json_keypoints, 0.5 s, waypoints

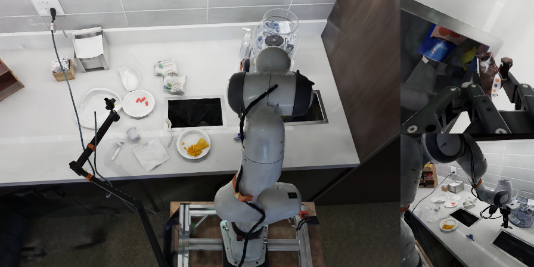R 610 -156 65, 8 -17 -98, 89 45 -1, 34. Camera -231 168 1257, 45 0 -89, 1 -100 0
{"arm": {"points": [601.0, -135.3, 182.6, 585.8, -168.0, 65.0, 634.4, -143.5, 64.5]}}

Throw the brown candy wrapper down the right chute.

{"arm": {"points": [534.8, -231.9, 159.2, 524.6, -236.5, 39.3, 542.6, -227.8, 39.1]}}
